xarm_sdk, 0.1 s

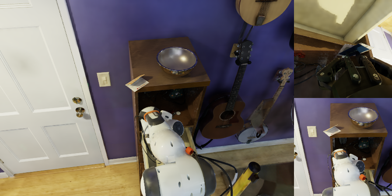R 605 53 239, 60 36 -72, -50 86 1, 26. Camera -172 119 1278, 70 -5 -71, -7 -100 0
arm.set_servo_cartesian([605.5, 52.8, 238.7, 179.3, 44.3, -150.2])
arm.set_gripper_position(250)

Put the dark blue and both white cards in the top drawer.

arm.set_servo_cartesian([599.2, 52.9, 254.4, 174.7, 42.3, -154.9])
arm.set_gripper_position(245)
